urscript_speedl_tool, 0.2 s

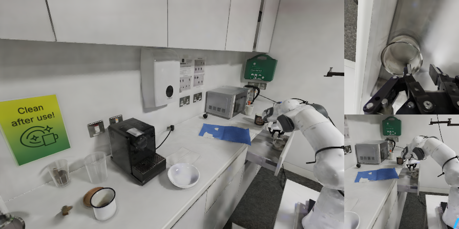R 932 679 1217, 18 97 15, -91 11 41, 38. Camera 602, 0 36 93, 100 0 0

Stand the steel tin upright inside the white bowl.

speedl(in_tool([-0.003, 0.000, 0.009, 0.01, 0.00, 0.01]), a=5)
rq_move(144)
